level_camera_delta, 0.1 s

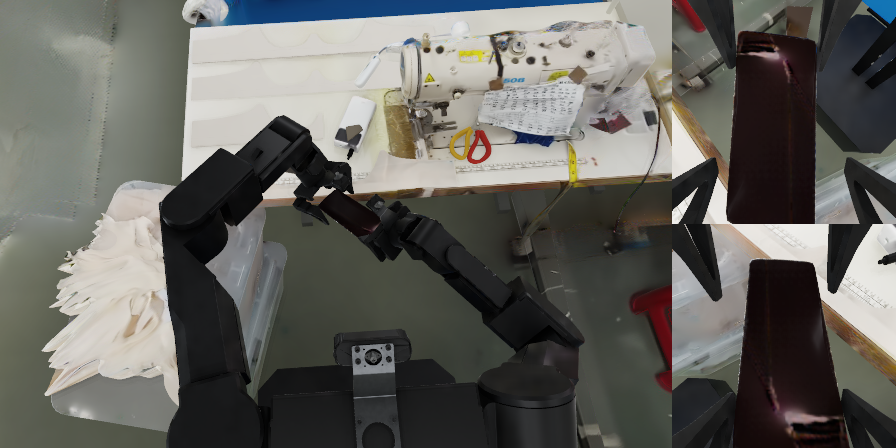R 64 1040 411, -55 72 43, 62 0 79, 73. L -16 1034 463, 51 77 -38, -59 0 -81, 91. Camera 1108, -2 93 37, 100 2 0

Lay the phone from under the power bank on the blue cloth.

R498495498502498502480 L500500500500500500501
